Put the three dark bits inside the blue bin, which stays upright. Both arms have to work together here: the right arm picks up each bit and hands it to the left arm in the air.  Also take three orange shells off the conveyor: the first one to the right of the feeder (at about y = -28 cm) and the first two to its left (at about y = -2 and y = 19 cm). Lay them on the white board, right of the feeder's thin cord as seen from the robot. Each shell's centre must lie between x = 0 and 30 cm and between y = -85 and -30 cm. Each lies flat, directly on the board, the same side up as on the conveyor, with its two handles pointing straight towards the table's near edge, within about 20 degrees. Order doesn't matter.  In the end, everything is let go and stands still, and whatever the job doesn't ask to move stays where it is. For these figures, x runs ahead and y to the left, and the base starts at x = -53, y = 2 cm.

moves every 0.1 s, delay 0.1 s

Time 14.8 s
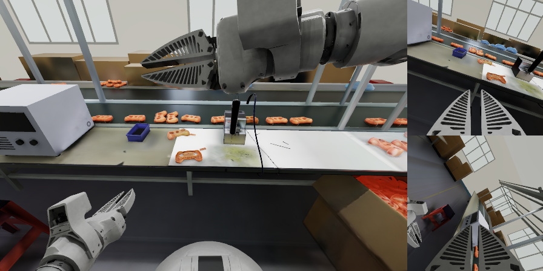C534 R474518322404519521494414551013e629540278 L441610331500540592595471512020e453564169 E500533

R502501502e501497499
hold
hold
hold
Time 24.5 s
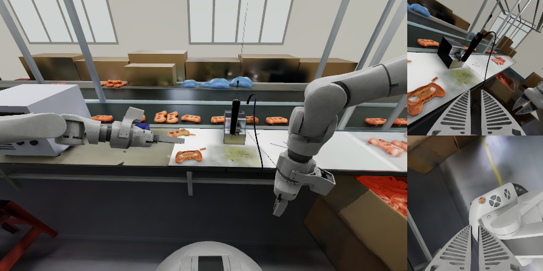C534 R562636331500600500458500409013e618512297 L478596382585538537553448432020e383521280 E500533

L497496500e499498498
hold
L501501498
L501501499
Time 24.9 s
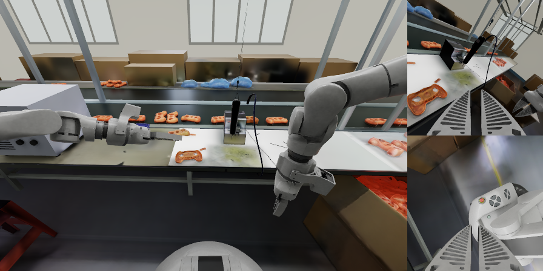C534 R562636331500600500458500409013e618512297 L476594383584538538554448433020e382520279 E500533

L501501498
L501501499
hold
B505499500
B510497500
B514496499
B518494499
B521493499
B521492499
B522491499
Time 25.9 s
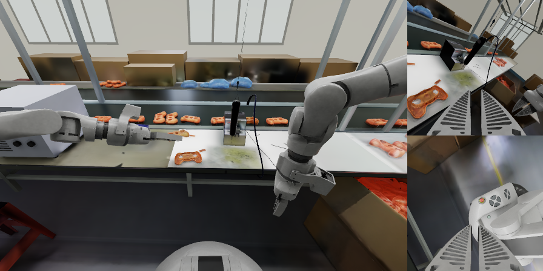C533 R563632336500600500459500409013e619508302 L477590387584538539554448434020e384516282 E500533

B522491498
B522491498
B522491498
B522491498
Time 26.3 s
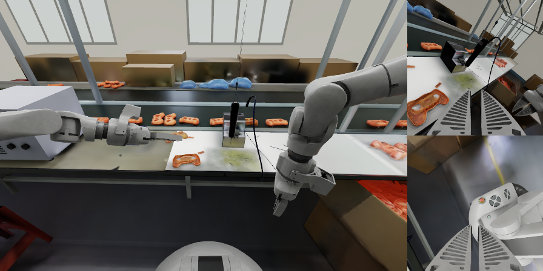C533 R562634331500600500458500409013e618510297 L477592384585538537553448433020e382519280 E500533

B522491498
B521492498
B521492498
B521492498
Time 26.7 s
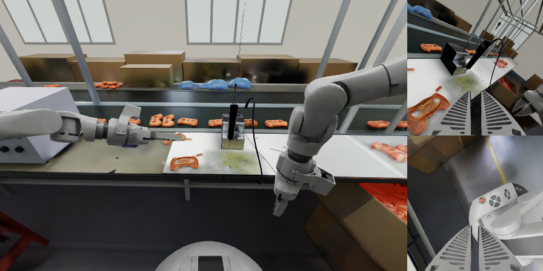C533 R564634331500600500458500409013e620510297 L478591383584538538554448434020e385518279 E500533

B521491499
B522491499
B522491498
B522491498
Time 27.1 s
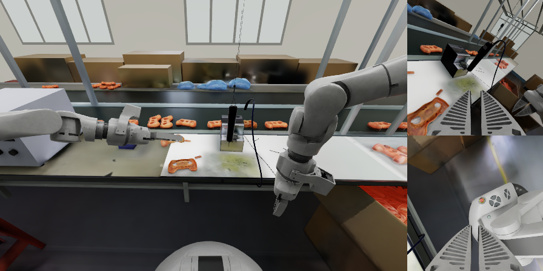C533 R561633331500600500458500409013e617509297 L475591383584538538554448434020e382517279 E500533

B522491498
B522491498
B522491498
B522491498
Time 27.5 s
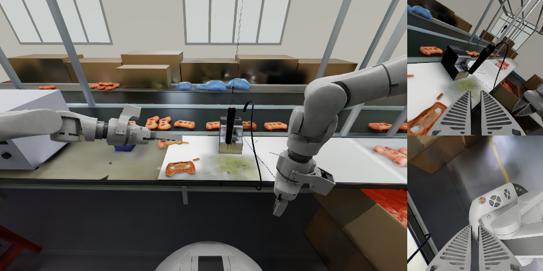C533 R561637331500600500457500410013e617513296 L476594383585538537553448433020e381521280 E500533

B521492498
B521492498
B521492498
B521491499
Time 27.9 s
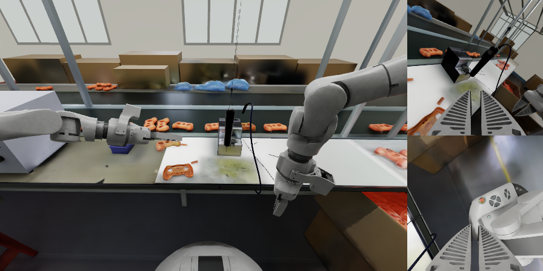C532 R562630333500600500457500410013e618506299 L477588386585538537553448433020e383514283 E500533

B522491499
B522491498
B522491498
B522491498
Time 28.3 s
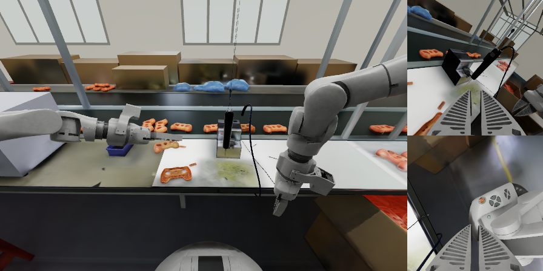C533 R562632330500600500458500409013e618508296 L477590382584538538553448433020e383517278 E500533

B522491498
B522491498
B521492498
B521492499
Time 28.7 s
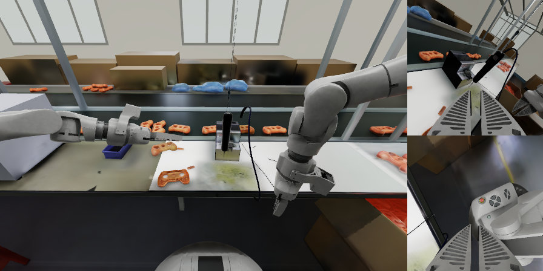C533 R567637336500600500459500409013e623514302 L481595387584538539554448434020e388522281 E500533

B521492499
B521491499
B522491498
B522491498
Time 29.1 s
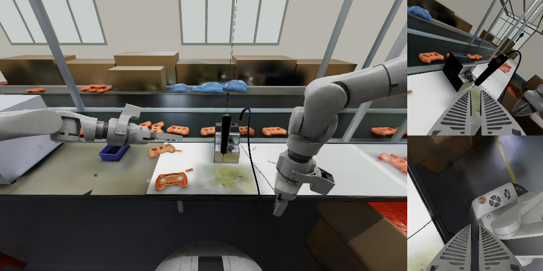C533 R564633333500600500458500409013e620509299 L479591385584538538553448433020e385517282 E500533

B522491498
B522491498
B522491498
B522492498
